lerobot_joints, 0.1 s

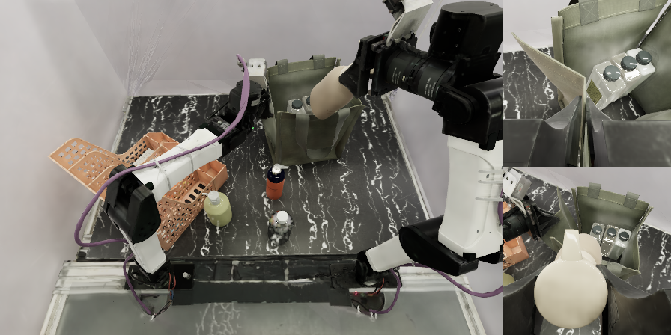R joints 15 87 140 -72 -12 -3, 304 -186 492, 84 44 -32, 46 -89 0, 46. L joints -41 103 91 -2 -19 -17, 446 -23 283, 91 -35 -22, -31 -93 19, 3. Camera -125 10 846, 51 2 -86, 0 -100 -2
{"right_j1.pos": 14.9, "right_j2.pos": 87.5, "right_j3.pos": 139.9, "right_j4.pos": -71.6, "right_j5.pos": -11.7, "right_j6.pos": -3.2, "right_grip.pos": 51, "left_j1.pos": -40.7, "left_j2.pos": 102.9, "left_j3.pos": 90.6, "left_j4.pos": -1.7, "left_j5.pos": -19.4, "left_j6.pos": -16.8, "left_grip.pos": 3}

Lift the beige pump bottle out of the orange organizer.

{"right_j1.pos": 14.9, "right_j2.pos": 87.5, "right_j3.pos": 139.9, "right_j4.pos": -71.6, "right_j5.pos": -11.7, "right_j6.pos": -3.2, "right_grip.pos": 1, "left_j1.pos": -39.1, "left_j2.pos": 99.9, "left_j3.pos": 84.0, "left_j4.pos": 4.2, "left_j5.pos": -17.5, "left_j6.pos": -18.0, "left_grip.pos": 0}
